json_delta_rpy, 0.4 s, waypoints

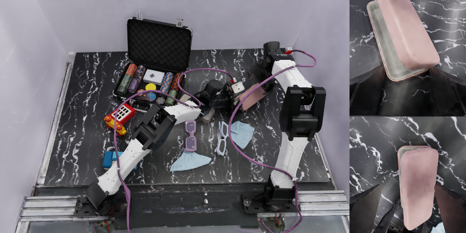R 486 -334 85, 41 -21 -89, -79 -57 -23, 86. L 428 -244 19, 26 -90 -33, -96 -28 0, 70. Camera -180 29 965, 50 1 -86, -2 -100 -2

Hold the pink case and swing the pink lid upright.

{"right": {"position": {"x": -20.6, "y": -7.2, "z": -25.5}, "rotation": {"roll": -5.3, "pitch": 7.5, "yaw": -0.3}, "grip": 1.00}, "left": {"position": {"x": -0.1, "y": 0.0, "z": 0.1}, "rotation": {"roll": 0.1, "pitch": -0.1, "yaw": -0.1}, "grip": 0.72}}
